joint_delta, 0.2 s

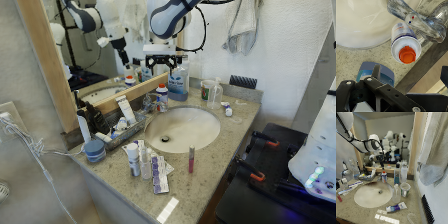R joints -3 24 1 -101 -12 131 60, 680 -52 205, 9 -15 -98, 83 56 -1, 88. Camera 108 587 489, 55 -66 -50, -77 -64 -1

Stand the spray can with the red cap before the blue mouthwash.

R499513499503499510500500
